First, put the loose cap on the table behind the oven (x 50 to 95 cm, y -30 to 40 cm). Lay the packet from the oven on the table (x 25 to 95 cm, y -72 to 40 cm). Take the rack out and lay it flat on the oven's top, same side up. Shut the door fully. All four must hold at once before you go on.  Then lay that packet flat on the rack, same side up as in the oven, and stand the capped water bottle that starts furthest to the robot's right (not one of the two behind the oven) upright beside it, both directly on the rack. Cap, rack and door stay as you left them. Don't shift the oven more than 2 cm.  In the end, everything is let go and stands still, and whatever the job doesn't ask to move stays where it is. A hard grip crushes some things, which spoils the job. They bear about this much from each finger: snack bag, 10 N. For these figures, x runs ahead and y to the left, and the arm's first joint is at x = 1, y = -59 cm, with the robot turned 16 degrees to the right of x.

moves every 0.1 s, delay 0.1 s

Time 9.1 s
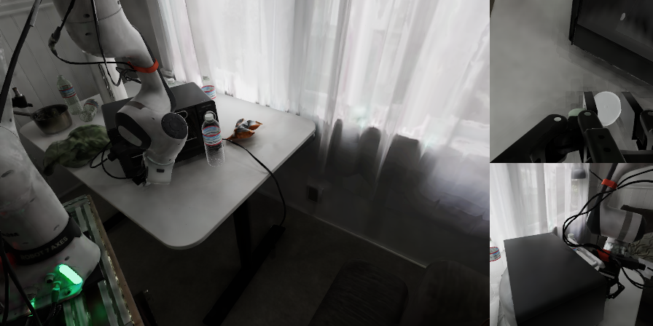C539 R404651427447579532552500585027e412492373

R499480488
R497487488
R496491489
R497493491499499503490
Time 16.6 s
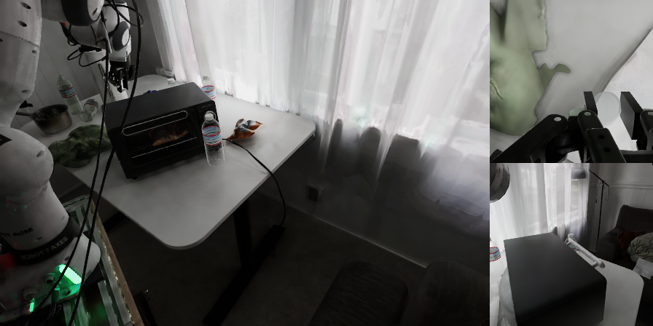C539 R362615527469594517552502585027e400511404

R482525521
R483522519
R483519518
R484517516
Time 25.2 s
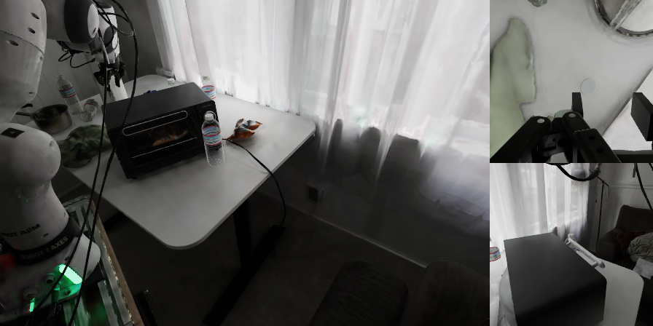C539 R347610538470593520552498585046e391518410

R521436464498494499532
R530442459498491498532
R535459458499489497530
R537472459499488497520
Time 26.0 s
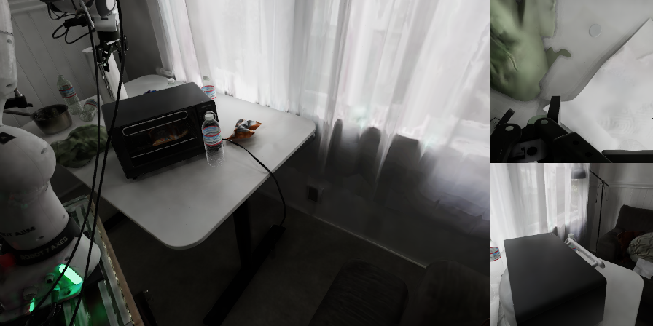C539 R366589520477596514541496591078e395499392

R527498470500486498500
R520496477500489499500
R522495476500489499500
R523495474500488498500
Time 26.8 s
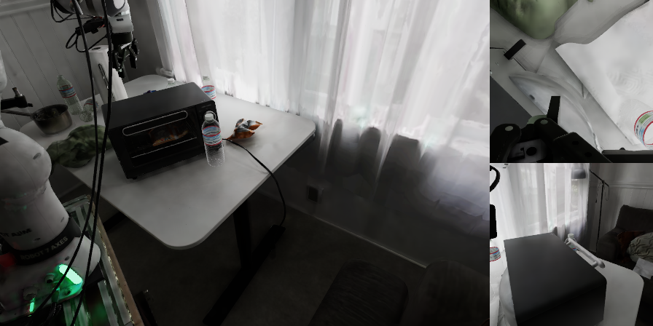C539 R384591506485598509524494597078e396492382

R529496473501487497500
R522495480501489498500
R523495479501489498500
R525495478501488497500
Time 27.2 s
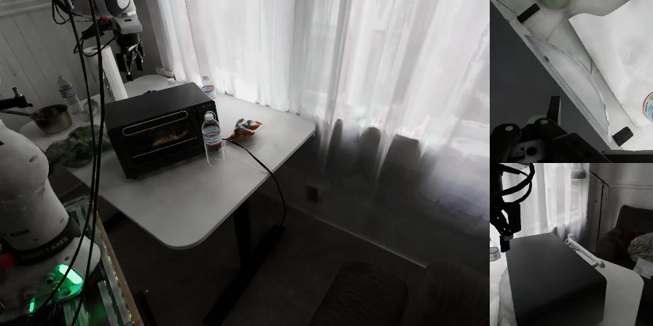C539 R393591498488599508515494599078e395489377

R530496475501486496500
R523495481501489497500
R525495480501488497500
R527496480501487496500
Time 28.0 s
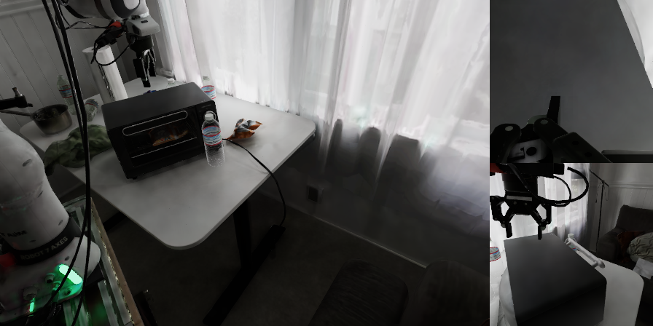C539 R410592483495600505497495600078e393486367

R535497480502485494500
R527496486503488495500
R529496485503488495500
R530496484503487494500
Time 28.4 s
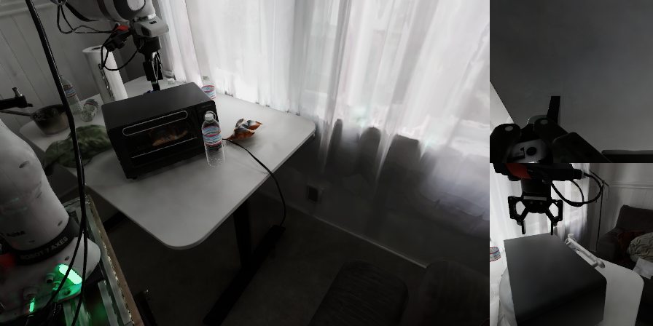C539 R419593476499600504489496599078e392484363

R535497481502485493500
R528496487502487494500
R529496486502487494500
R531496485502486493500
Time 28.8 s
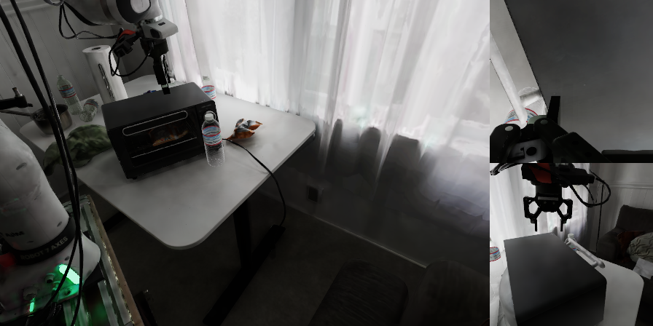C539 R428594469504600504479497598078e391483360

R536496482502485493500
R529496487502488494500
R530496486502487494500
R532496485502486493500
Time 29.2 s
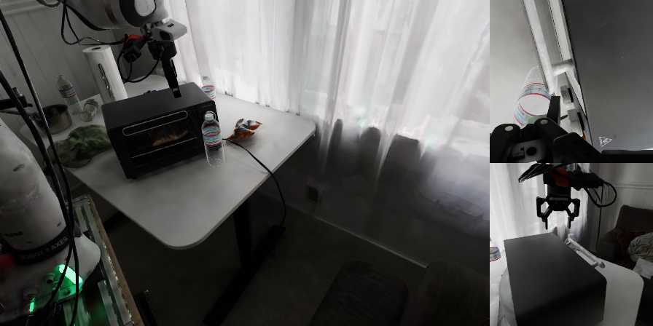C539 R438595462508600505471498596078e390482356

R537496482502485492500
R529495488502487494500
R530497487502487494500
R532500487501486493500
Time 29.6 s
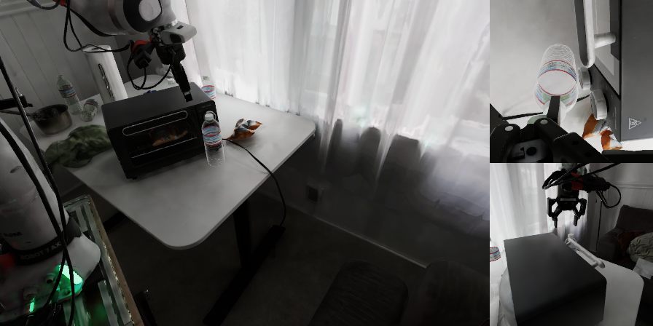C539 R446595455513599506462499593078e389482354

R536502485501486493500
R530501490501488494500
R522507497501490495500
R514511505501492496500
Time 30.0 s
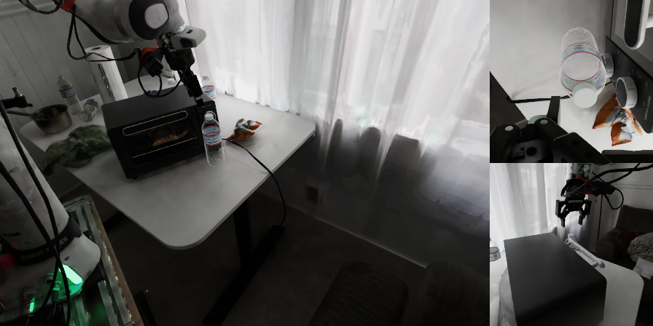C539 R455598449517598507455501589078e389482352

R510514509501493497500
R510515512501494498500
R511514513501495499500
R512512513501495499500
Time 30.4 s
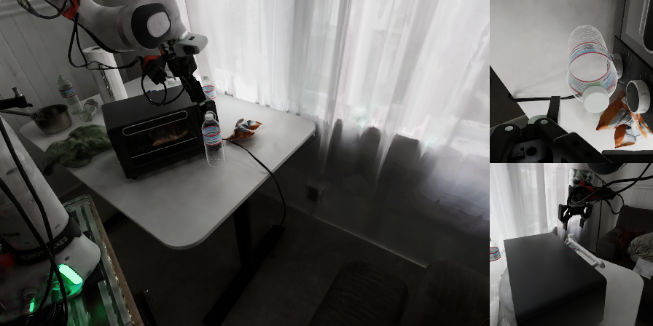C539 R456602448518598508453502589078e391482353

R512510514501495499500
R511509514501495498500
R511509513501495498500
R510509513501496498500
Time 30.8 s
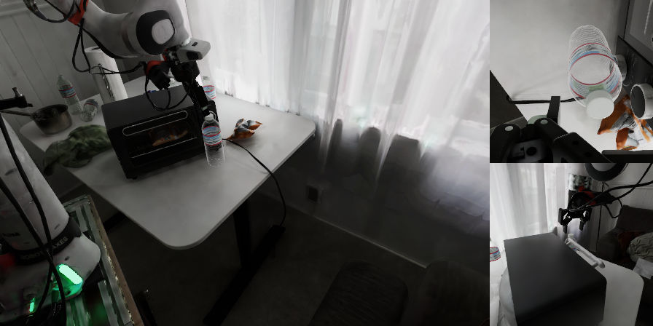C539 R457605448518598508453502588078e393483355

R509506513501496499500
R509503513502496499500
R508500513502497499500
R508499513502497499500
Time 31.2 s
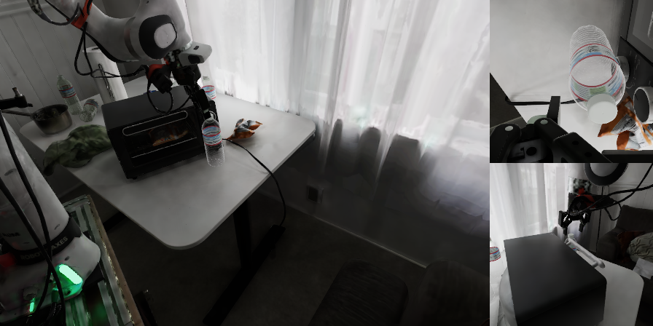C539 R457607448518598508452502588078e394483356

R507499513501496499500
R507499513501496499500
R506499512501496499500
R506499510
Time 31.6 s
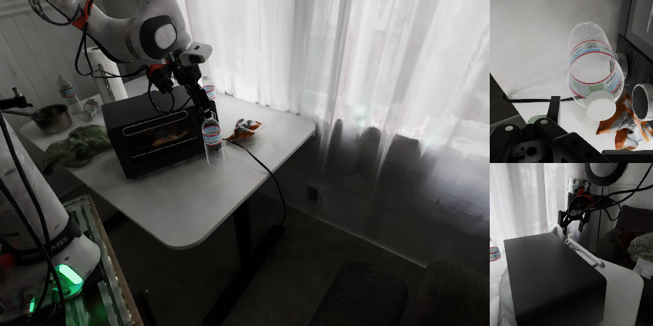C539 R458607449518598509451501587078e394483357

R504500507
R502500505
R501500502
hold
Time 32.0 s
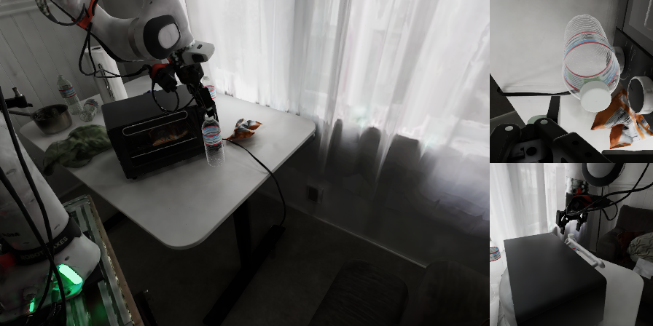C539 R459607451519598510449501586078e396483358

hold
R499499498
R499499498
R499499498
R499499498
R499499498
R499499498
R499499498
R502508497
R506518495
R506520495
R505520498
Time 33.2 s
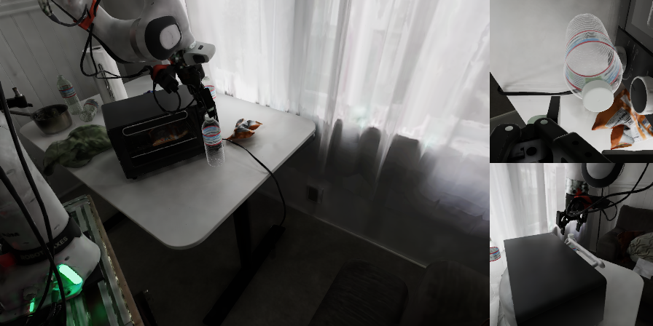C539 R460609450519598509449502586078e397484359

R503515500500501500460
R501510502501501500460
R501506502501502500460
R501504502501502500460
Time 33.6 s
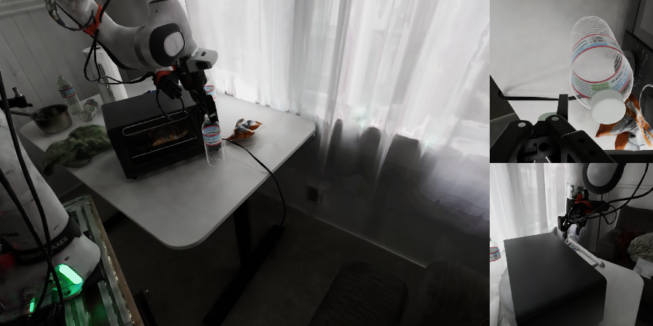C539 R461612450519598509448502586056e398484360

R501503502501502500460
R501503502501502500460
R500503502501502500463
R500503501501501500471
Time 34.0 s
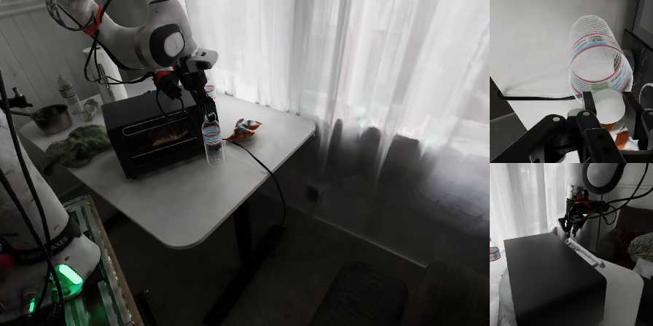C539 R461612450519598509449502586028e398484360

R500503501500500500472
R500503500500500500472
R499503500
R499503500
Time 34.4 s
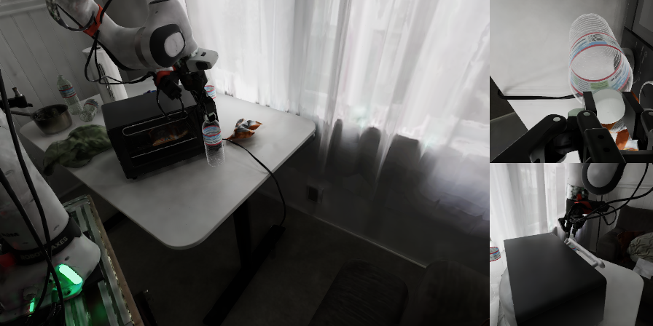C539 R461612450519598510450501586028e399484360

R499503500
R499503500
R499497500
R499491500
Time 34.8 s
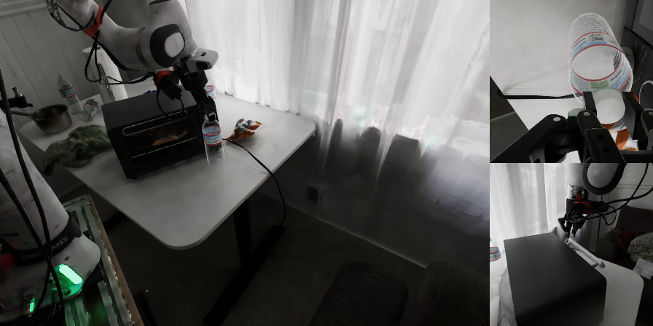C539 R461612451519598510450501586028e399484360

R506477501
R513463502
R526463504
R534465508
R535470509
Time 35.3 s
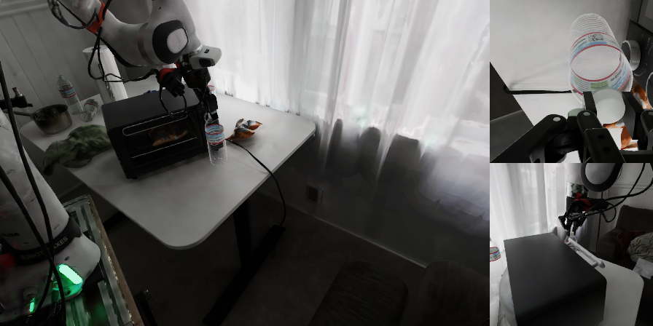C539 R467609450520598508451503587028e400485360

R529477510
R521486509
R514491509
R510493508
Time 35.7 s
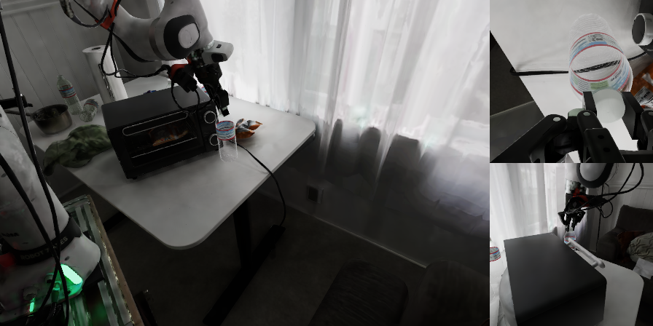C539 R473609451520598508451503587028e403486362

R509491508
R510489508
R510486508503498500490
R509487507502498500490
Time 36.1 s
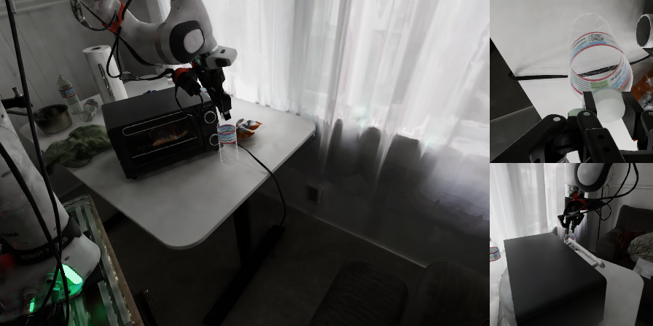C539 R474612451519598507451503587028e405487364

R507490506
R506492506
R505492506
R505492506
R505492506
R505492505
R505492505
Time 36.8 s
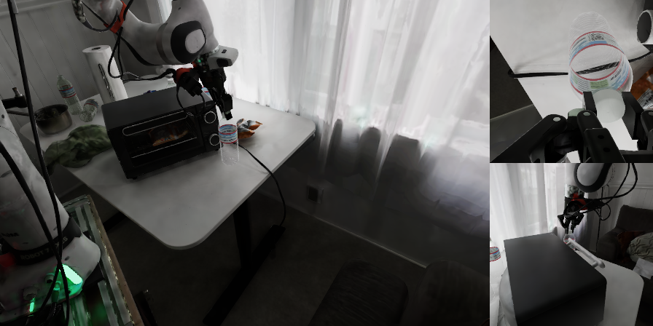C539 R475612452519598508451503587028e405487364

R504492505
R503492505
R501492504
R499492503
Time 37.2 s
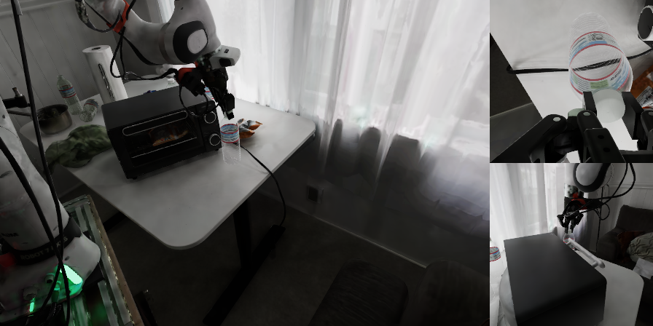C539 R477612452518598509450502586028e406487365

R498492501
R498494500
R498495498
R498496496
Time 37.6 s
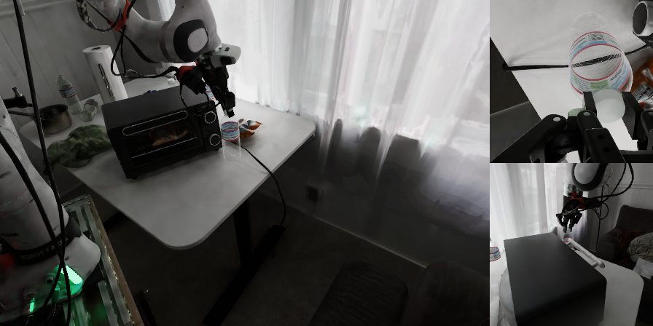C539 R477611454518598510449501586028e406487365

R498496496
R498497496
R498498496
R498499496
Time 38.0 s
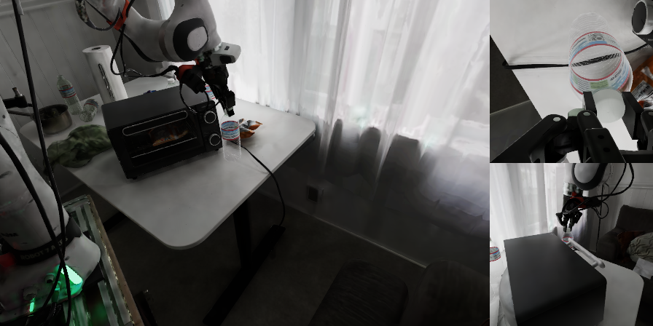C539 R477610454519598510449501586028e406487364

R498500497
R498501497
R498502498
R499502498
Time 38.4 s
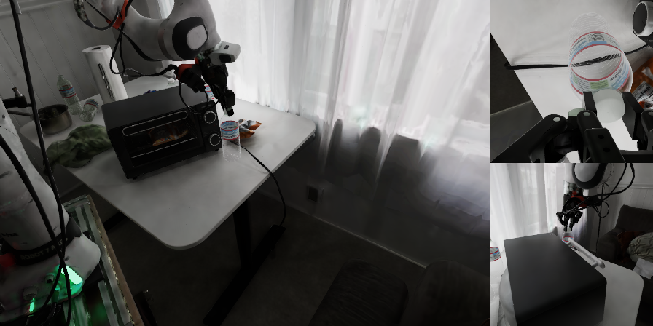C539 R476610453518598509449501586028e405487364

hold
hold
hold
hold
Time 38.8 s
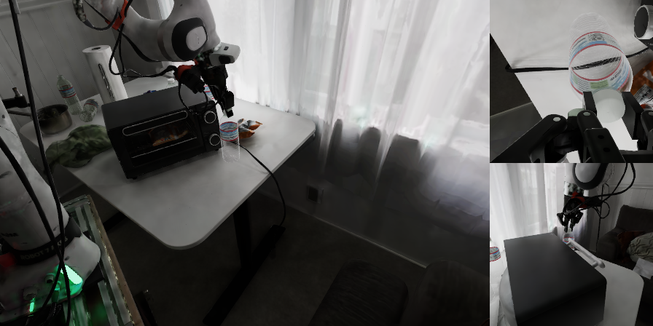C539 R476610453518598509449502586028e405487364

R501504501
R501508501
R501508501501500499527
R501507502501500499527
R502505503501500499527
R502505502501500499521
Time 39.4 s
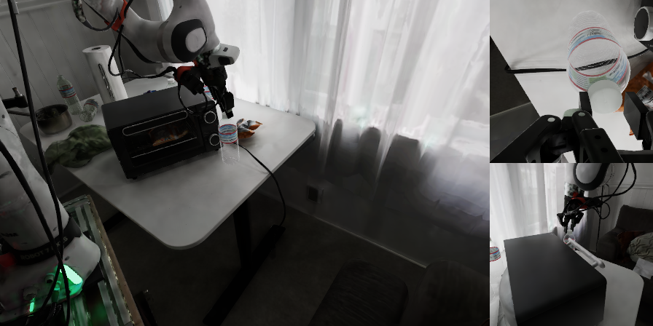C539 R476610453519598510449501586043e405487364

R501508501500501500512
R501510500
R500511500
R501510500
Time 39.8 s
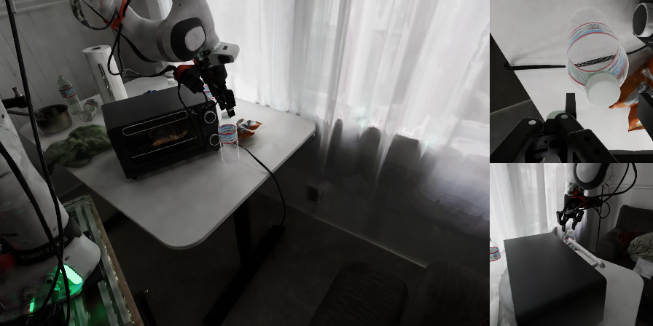C539 R476610452519598510449501586055e405487364

R501508501
R502506502
R502503502
R502500502
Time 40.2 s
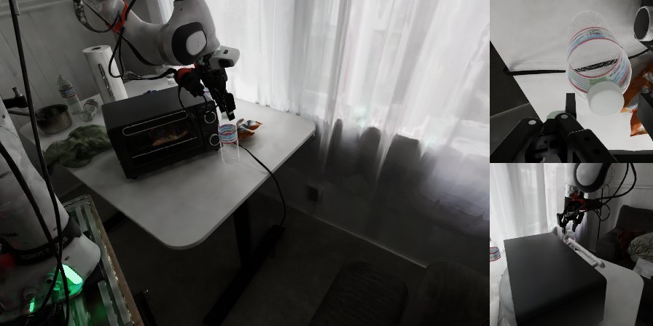C539 R476612452518598510450500587055e406487364

R502498501
R502473501
R502450501
R489434498497500500467
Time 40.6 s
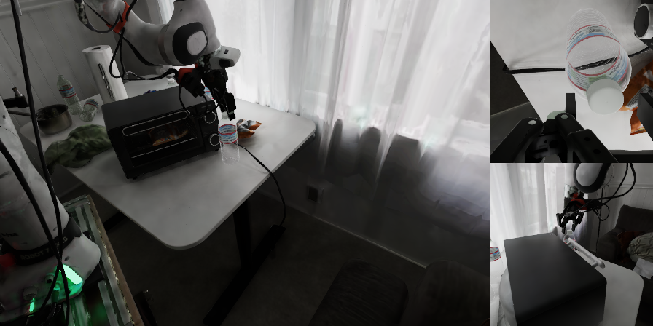C539 R477609453519598510451501587055e404487363

R473426494495500501467
R455444492494500503469
R443466491493501504479
R438485490492501505489
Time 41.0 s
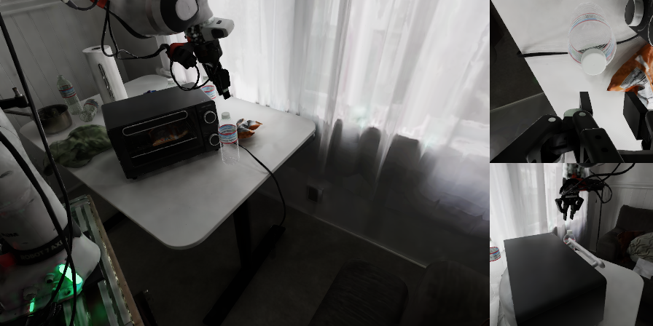C539 R471591453521598505451506587024e397484358

R450497489494501504500
R451501488493501504500
R450501485493502504500
R445499485492502503500
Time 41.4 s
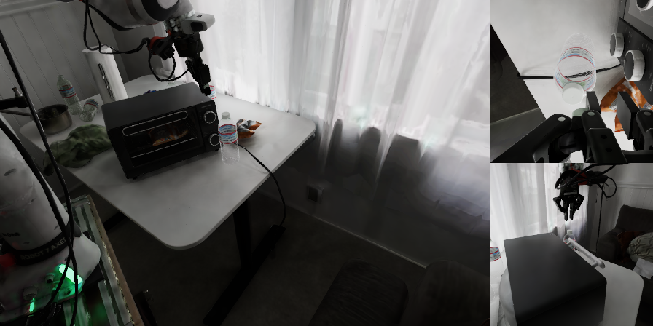C539 R458591452518598498451510587022e392483356

R454497487493502502500
R452496486493501502500
R451495484492501502500
R447496483491502502500
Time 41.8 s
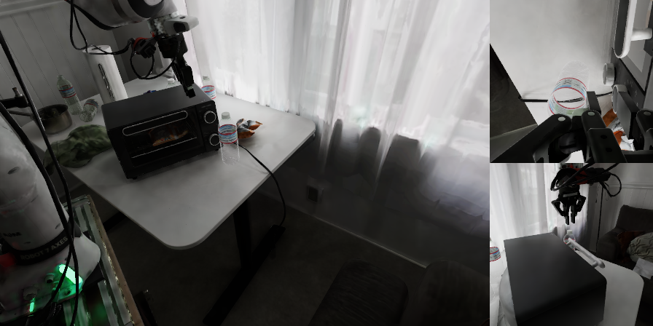C539 R446592451517598492453516587022e389482355

R456496485493501502500
R454497486493501502500
R453497484493502503500
R450497484492502503500
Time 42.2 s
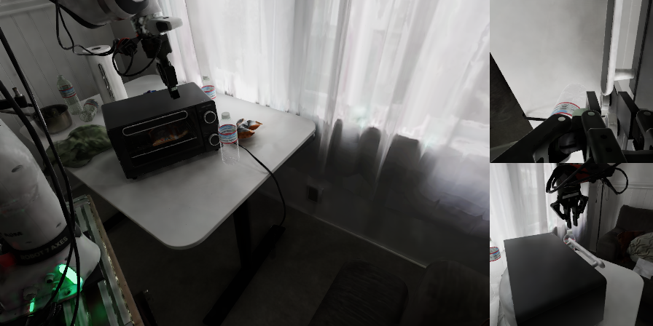C539 R435591449516597484454522586022e386482354

R454497486494502503500
R463504486495501503500
R472510486497501504500
R479514485497501504500
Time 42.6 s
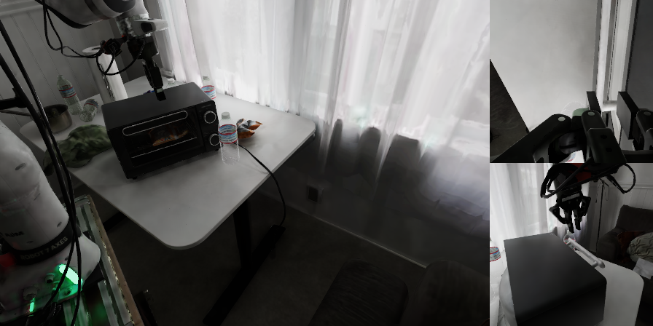C539 R426592447516596480454526585022e385482353

R482515486498502504500
R483513489498501503500
R484512493499501503500
R484512495500501503500
